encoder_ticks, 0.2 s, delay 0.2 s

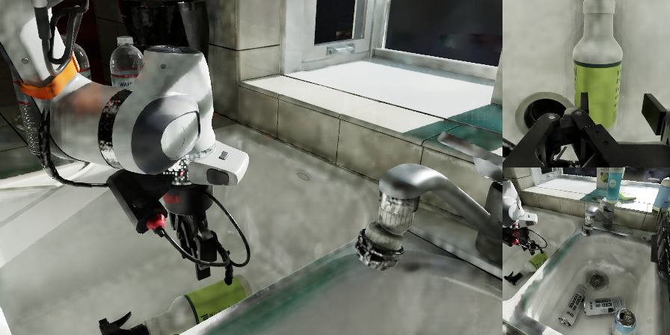R joints 10 21 9 -132 -9 157 33, 509 191 -122, 5 3 -100, 14 99 3, 56. Camera 219 -320 320, 56 71 -42, 78 -62 0
2159,2288,2152,549,1945,3839,2428,56

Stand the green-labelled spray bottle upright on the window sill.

2193,2324,2116,553,1904,3876,2454,88
